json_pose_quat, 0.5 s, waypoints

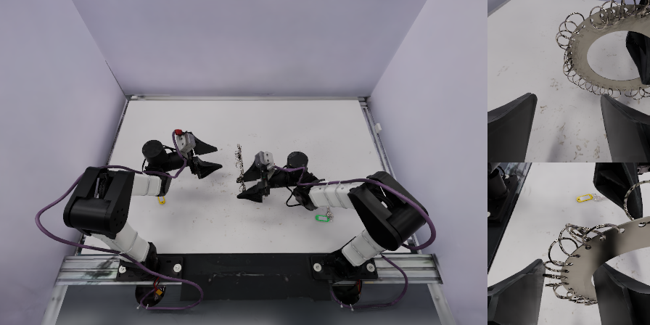R 221 20 150, -6 100 -7, 100 6 -3, 46. L 327 102 162, 29 -96 0, -96 -29 4, 64. Camera -112 9 851, 52 0 -86, -1 -100 0
{"right": {"position": [0.221, 0.020, 0.150], "rotation": [0.503, -0.509, -0.525, -0.462], "gripper": 0.046}, "left": {"position": [0.327, 0.102, 0.162], "rotation": [0.432, 0.576, -0.411, 0.559], "gripper": 0.064}}

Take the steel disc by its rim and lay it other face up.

{"right": {"position": [0.233, 0.024, 0.133], "rotation": [0.459, -0.633, -0.488, -0.388], "gripper": 0.001}, "left": {"position": [0.321, 0.175, 0.172], "rotation": [0.339, 0.624, -0.330, 0.622]}}
